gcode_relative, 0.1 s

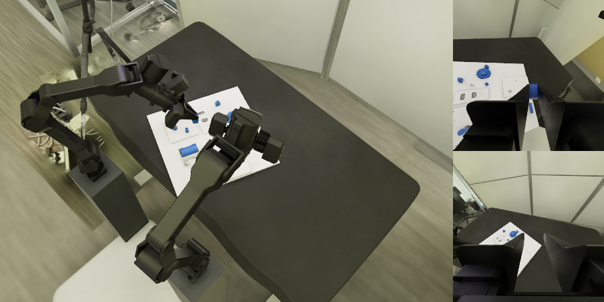R 322 -185 374, 81 28 -51, 30 -95 -5, 33. L 289 14 272, 44 -68 -59, -59 -71 38, 9. Camera -127 -505 1178, 37 35 -86, 68 -73 0

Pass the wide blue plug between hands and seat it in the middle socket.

T1 G91 G1 X1.1 Y-5.0 Z2.8 A-0.3 B0.3 C-1.1 S34.0
T2 G91 G1 X0.0 Y0.0 Z0.0 A0.0 B0.0 C0.0 S0.0
